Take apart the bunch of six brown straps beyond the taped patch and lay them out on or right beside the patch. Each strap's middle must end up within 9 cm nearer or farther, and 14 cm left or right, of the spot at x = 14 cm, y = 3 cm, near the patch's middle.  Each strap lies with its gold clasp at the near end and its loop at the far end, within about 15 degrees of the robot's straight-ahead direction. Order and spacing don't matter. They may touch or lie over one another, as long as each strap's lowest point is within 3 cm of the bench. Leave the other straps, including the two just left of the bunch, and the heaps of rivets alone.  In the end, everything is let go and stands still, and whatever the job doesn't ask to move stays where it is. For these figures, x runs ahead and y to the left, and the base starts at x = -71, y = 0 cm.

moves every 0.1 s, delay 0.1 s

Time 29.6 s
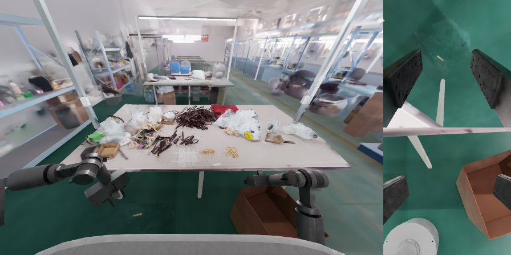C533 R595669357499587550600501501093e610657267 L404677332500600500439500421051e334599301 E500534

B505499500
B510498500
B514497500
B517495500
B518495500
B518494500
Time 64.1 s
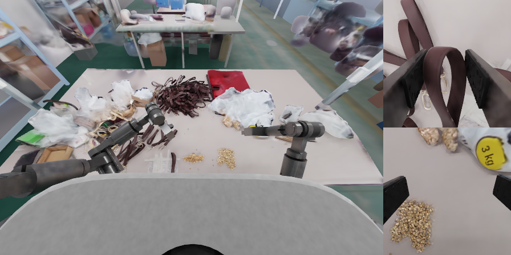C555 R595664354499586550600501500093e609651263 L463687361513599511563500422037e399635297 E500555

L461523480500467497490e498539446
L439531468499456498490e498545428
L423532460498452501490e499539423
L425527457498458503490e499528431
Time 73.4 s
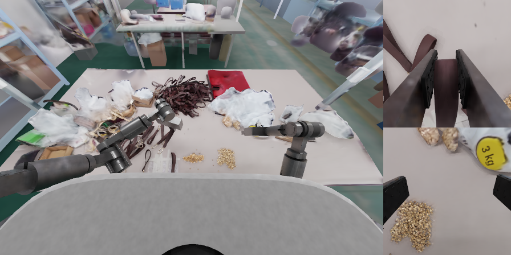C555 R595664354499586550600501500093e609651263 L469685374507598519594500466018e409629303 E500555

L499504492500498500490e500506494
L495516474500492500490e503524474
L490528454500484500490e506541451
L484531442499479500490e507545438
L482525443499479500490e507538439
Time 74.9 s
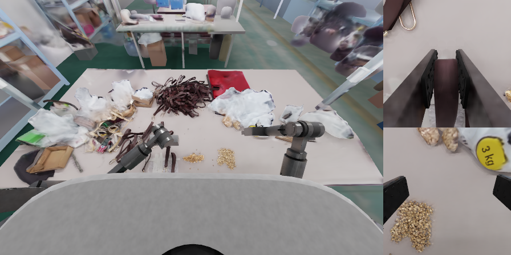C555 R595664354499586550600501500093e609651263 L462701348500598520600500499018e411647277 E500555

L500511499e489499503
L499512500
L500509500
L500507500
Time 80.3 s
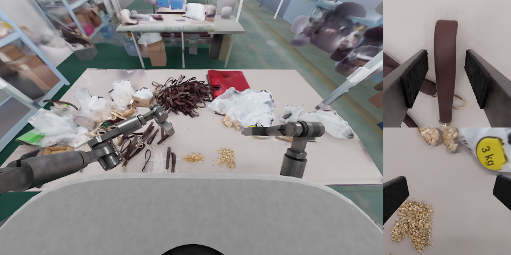C555 R595664354499586550600501500093e609651263 L458707377510599509571500429039e401623309 E500555

L500505499
L500501500500500500461
L500500500500500500461e503503497
L500500500500500500481e503503497
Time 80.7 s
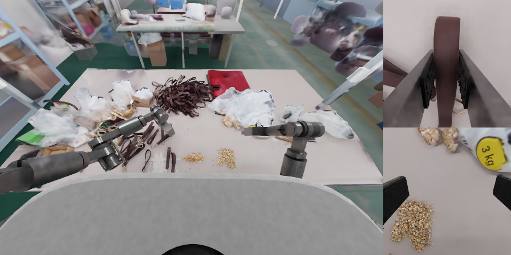C555 R595664354499586550600501500093e609651263 L458708377510599509571500429018e401624309 E500555

L500500499500499500483
L500499500500499500483
L500500500500500500483
L500494500
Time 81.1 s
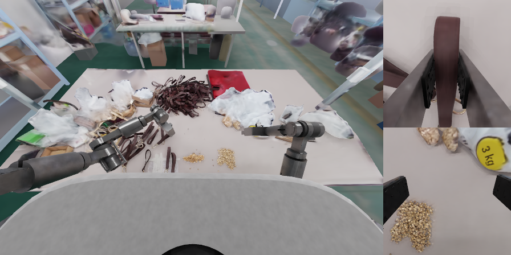C555 R595664354499586550600501500093e609651263 L458708377510599509571500430017e402624308 E500555

L500488500
L500488500
L500489500
L498474486500493500490
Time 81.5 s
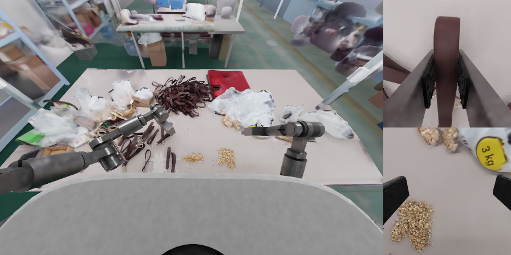C555 R595664354499586550600501500093e609651263 L459703376510599509570499429017e401625308 E500555

L496458472500486500490
L497465470501488500490
L495478471500490500490
L495483472499491500490
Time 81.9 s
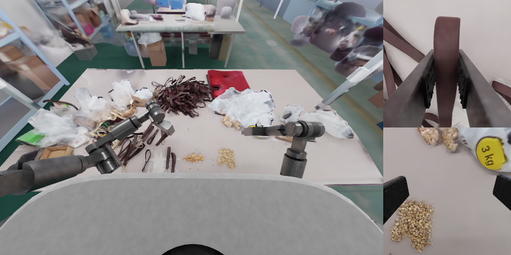C555 R595664354499586550600501500093e609651263 L458689365508599511583499444017e397629304 E500555

L496483473500491501490
L498490485500495500490
L499498496
hold
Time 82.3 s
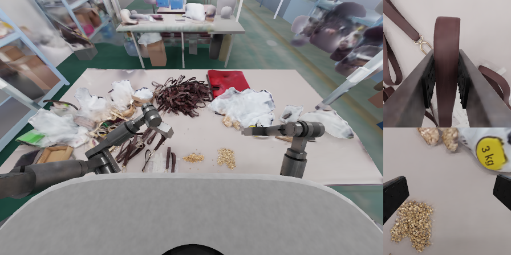C555 R595664354499586550600501500093e609651263 L457684358507599511587500450017e396632301 E500555

hold
hold
L500503495500497500490e503505494
L501510483501490501490e509517480
L500518467501482501490e516530462
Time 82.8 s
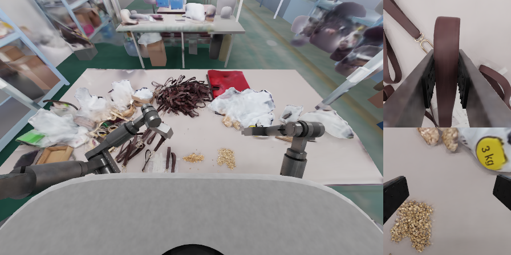C555 R595664354499586550600501500093e609651263 L455686356505599513590501457017e398636295 E500555

L497521457500476500490e520535448
L493520453499473500490e521534443
L491515459499476500490e518525451
L494509471499484500490e511515466
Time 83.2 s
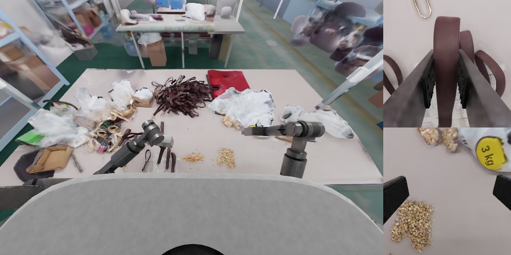C555 R595664354499586550600501500093e609651263 L453694337500599514600501493017e404647278 E500555

L498504488500494500490e505506486
hold
hold
hold
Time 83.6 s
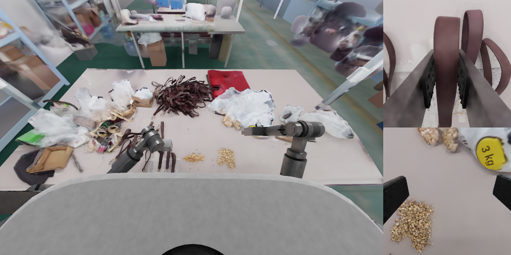C555 R595664354499586550600501500093e609651263 L452695334499599514600501498017e406650272 E500555

hold
L500504500
L499509500
L499512499
L500512499
L500511499
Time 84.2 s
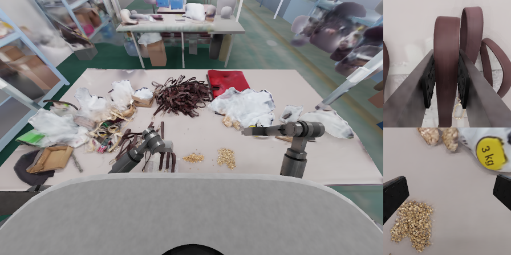C555 R595664354499586550600501500093e609651263 L454698334500599514600500498017e406651270 E500555

L500511500
L500511500e493499502
L499511500e492499502
L498510500
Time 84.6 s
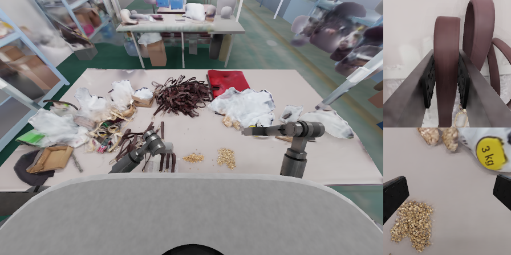C555 R595664354499586550600501500093e609651263 L453704334500599514600500498017e404651269 E500555

L500508500
L500506499
L500504500
L500502500499500500514
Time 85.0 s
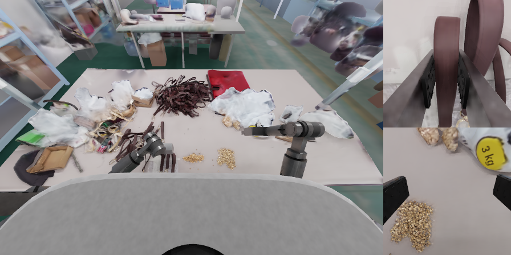C555 R595664354499586550600501500093e609651263 L453707334500599514600500498017e403651269 E500555

L500500500499500500512
L500500500500500500505
hold
hold
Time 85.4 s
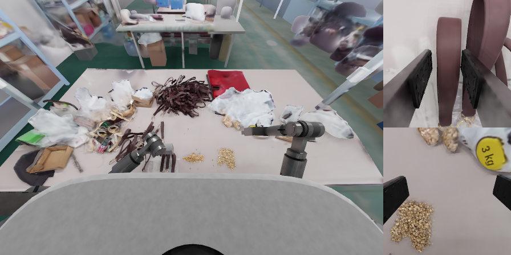C555 R595664354499586550600501500093e609651263 L453707334500599513600500498030e403651270 E500555

hold
L500493500
L500486500
L500480500
L500476500
L499474508500496500504
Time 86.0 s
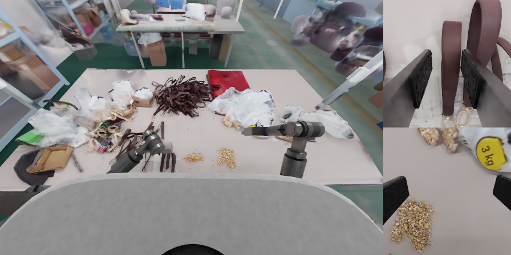C555 R595664354499586550600501500093e609651263 L452700334499599513600501498030e404650272 E500555

L497474517500492500500
L497475525500491499507
L496477529500491500505e504485528
L498487517500495500500e499490518
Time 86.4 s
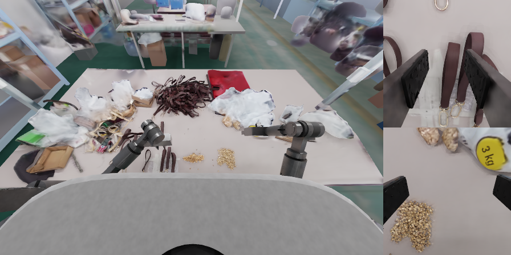C555 R595664354499586550600501500093e609651263 L451690343498599513599501511039e408647279 E500555

L499496505
hold
hold
L501501504e500499502
L501504516501501501500e499495509
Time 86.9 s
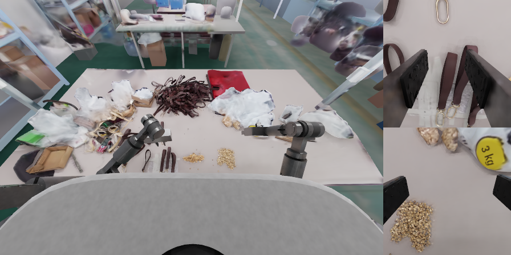C555 R595664354499586550600501500093e609651263 L451689345498599513599500512039e408644283 E500555

L501506530502502501500e498489518
L500508543502502501500e498484525
L498510552502501501500e498479531
L494509557502501501500e497475533
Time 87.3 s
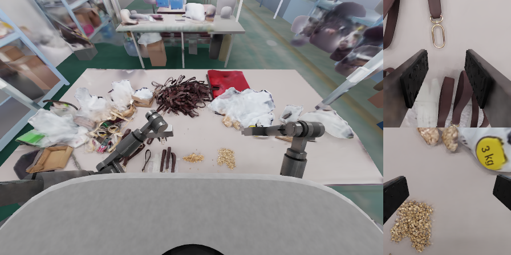C555 R595664354499586550600501500093e609651263 L452693362497599515600502509039e407638293 E500555

L489506559502500500500e497472534
L487504557503499499500e497471532
L486502551503499499500e497473528
L485499543502498500500e499475524
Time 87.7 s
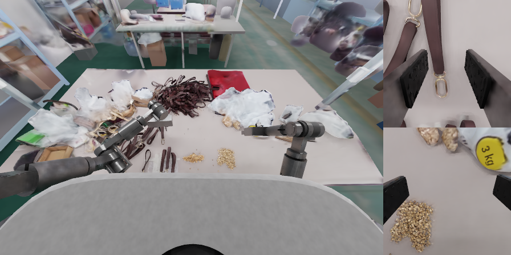C555 R595664354499586550600501500093e609651263 L447696385497598519600501509039e406627305 E500555

L488498533502498500500e500480518
L492499519e499488510
L497498508e499496503
L499499502
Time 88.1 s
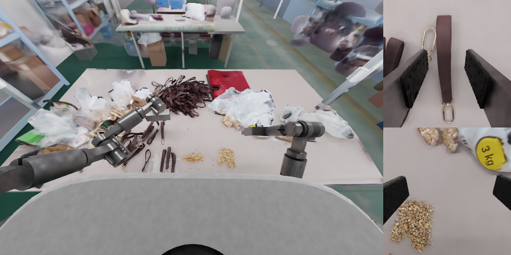C555 R595664354499586550600501500093e609651263 L442696394496598520599501511039e406621311 E500555

hold
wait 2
L500503500
L499506500500499499500
L498507500
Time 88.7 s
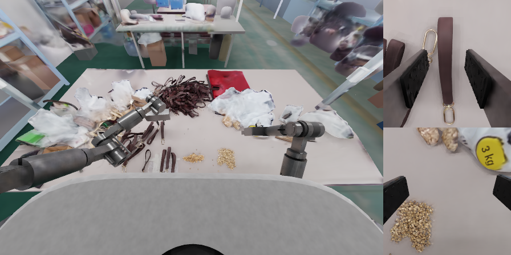C555 R595664354499586550600501500093e609651263 L442697395497598520599501512039e406621311 E500555

L498507500
L499508500
L500509500
L500510500
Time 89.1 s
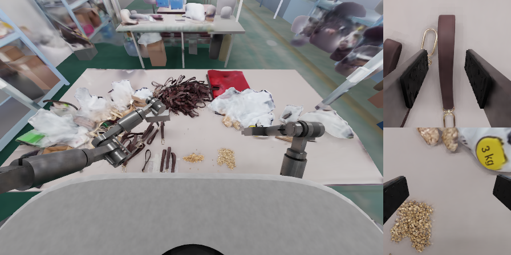C555 R595664354499586550600501500093e609651263 L441700395497598520599500512039e406622310 E500555

L500511499
L500510500e496499501
L500509500e496498502
L500508500
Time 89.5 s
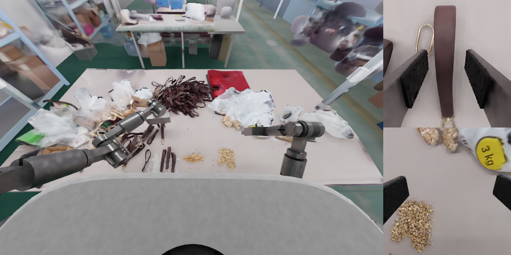C555 R595664354499586550600501500093e609651263 L443705395498598520599500512039e406622310 E500555

L499508500
L500507500
L500505500
L500502500500500500461
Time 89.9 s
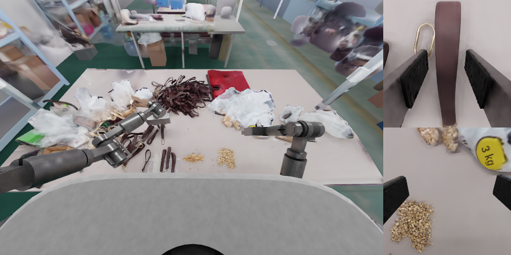C555 R595664354499586550600501500093e609651263 L441708395497598520599500513039e406622310 E500555

L500500500500500500461
L500500500500500500481
L500500500500500500483
L500499500500500500483
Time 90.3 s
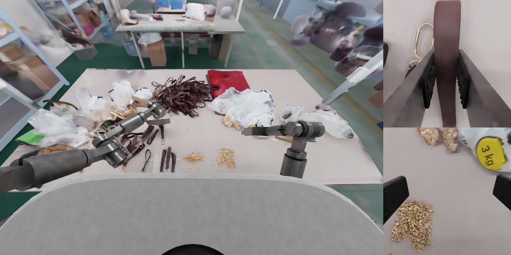C555 R595664354499586550600501500093e609651263 L441708395497598520599500513018e406622310 E500555

L500499500500500500483
L500494500
L500488500
L499487500
L500489500
L500475486500504500490e480505496
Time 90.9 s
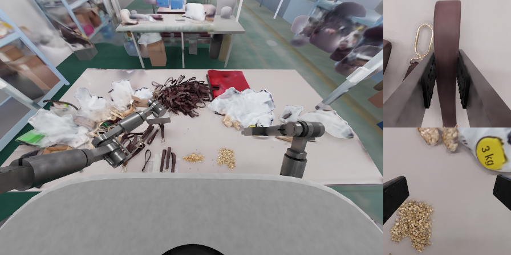C555 R595664354499586550600501500093e609651263 L442704395498598520599500512018e404622310 E500555

L501458471500508500490e469511490
L498467468500508500490
L499479470500506500490
L499483472500505500490
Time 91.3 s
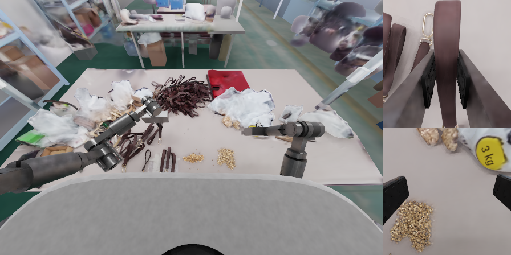C555 R595664354499586550600501500093e609651263 L443689383500598521600500502018e396626307 E500555

L499482473500505500490
L499490483499503500490
L499498495
hold
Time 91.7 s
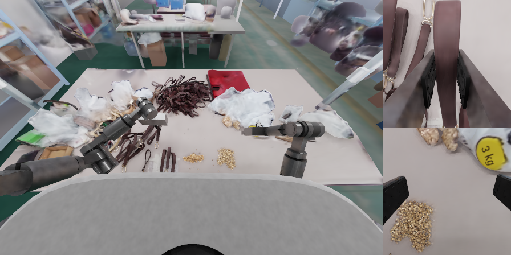C555 R595664354499586550600501500093e609651263 L443685376501598520600499497018e392629303 E500555

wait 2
L501505491500501501490e501507493
L504517466500502502490e502525472
L506529436500503502490e503543447
L505531415e504550428
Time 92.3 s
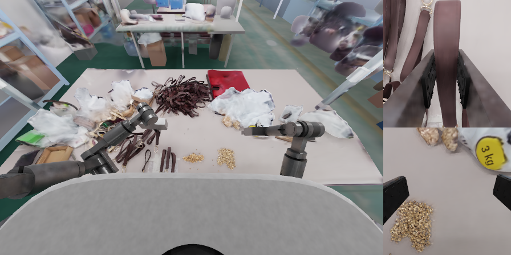C555 R595664354499586550600501500093e609651263 L443689366500598521600502495018e392635296 E500555

L502524411500499500490e504545421
L498517422499497499490e504533429
L497510449498498498490e502519452
L498504479e501507480
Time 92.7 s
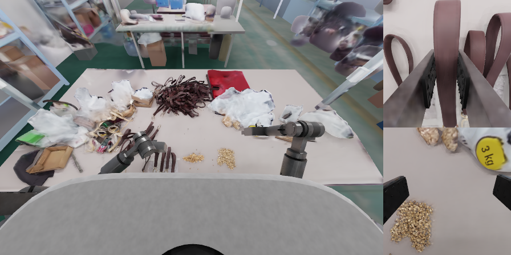C555 R595664355499586550600501500093e609651263 L443698331500598520600501496017e394651268 E500555

L499501496
hold
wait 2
L501504500
L501509499
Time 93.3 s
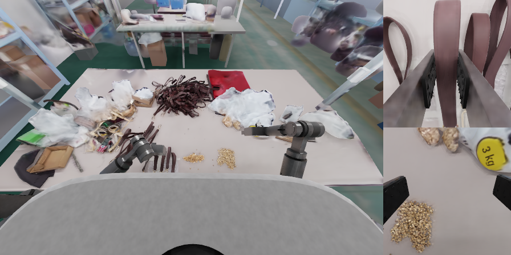C555 R595664354499586550600501500093e609651263 L443699331501598520600500496017e394653264 E500555

L500511499
L500511500500499501490
L500511500
L501511499
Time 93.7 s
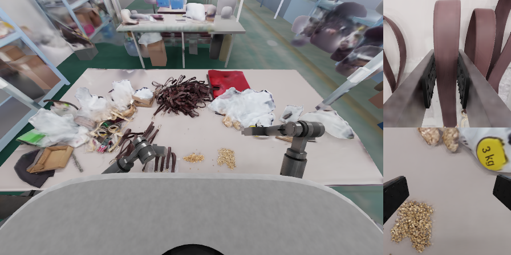C555 R595664354499586550600501500093e609651263 L444703331500598521600501497017e394653262 E500555

L500510500
L500508500
L500506500
L500504500
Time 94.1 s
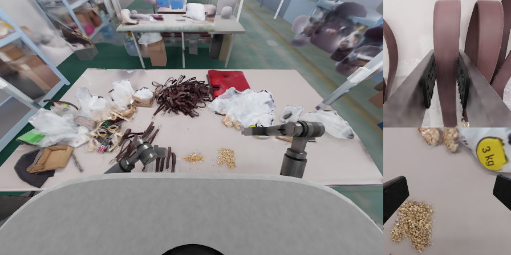C555 R595664354499586550600501500093e609651263 L445707331500598520600500497017e394653261 E500555

L500502500500500500514
L500500500500500500512
L500500500500500500505
hold
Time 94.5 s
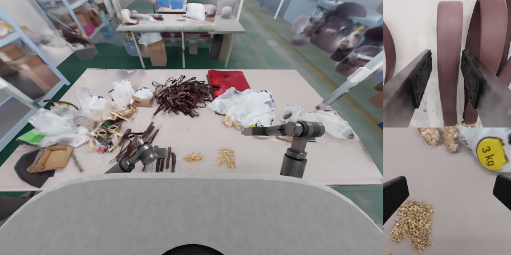C555 R595664354499586550600501500093e609651263 L445708331500598520600500497030e394654261 E500555

hold
hold
L500493500
L500486500
L500480500
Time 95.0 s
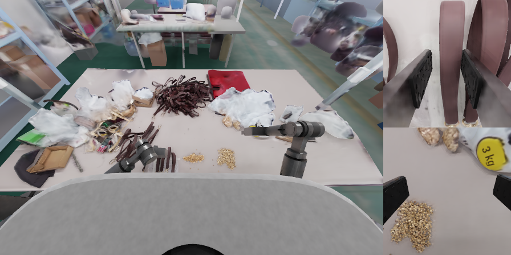C555 R595664354499586550600501500093e609651263 L444706330500598520600501497030e394653261 E500555

L500477500e509499504
L497474509500507500504e501495514
L494472516500514500500
L489474524500517500507
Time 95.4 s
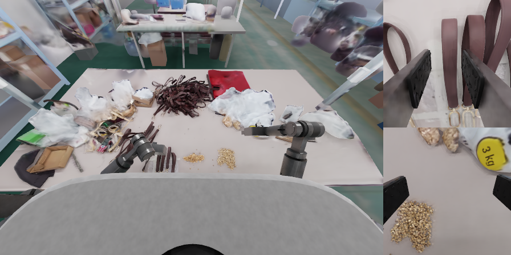C555 R595664354499586550600501500093e609651263 L443695334502598520599501486033e393651268 E500555

L486475529500518500506
L492486518501509500500
L498496505
hold
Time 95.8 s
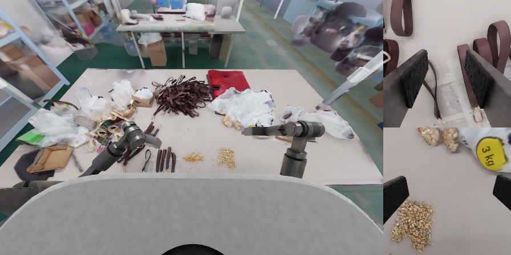C555 R595664354499586550600501500093e609651263 L438688341505598520596501472039e387646277 E500555

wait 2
L498502507499501500500e499497505
L493508524498503502500e497491517
L485513543497503503500e495483529
L478514554497503502500e493477535
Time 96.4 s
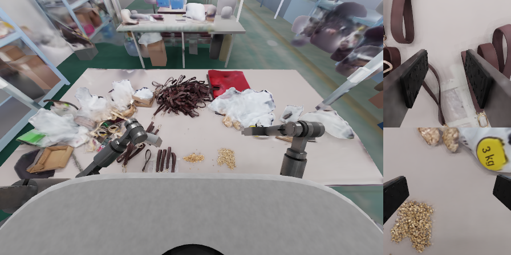C555 R595664354499586550600501500093e609651263 L436692350503599517595502468039e387643283 E500555

L475512555497502500500e492475535
L476506548497500499500e493476530
L485501529e497484519
L495499512e498494507
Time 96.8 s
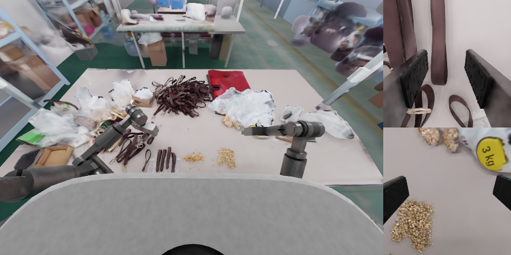C555 R595664354499586550600501500093e609651263 L427696370504599513594501466039e384635294 E500555

L499499503
hold
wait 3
L500503500500501499500
L499507499
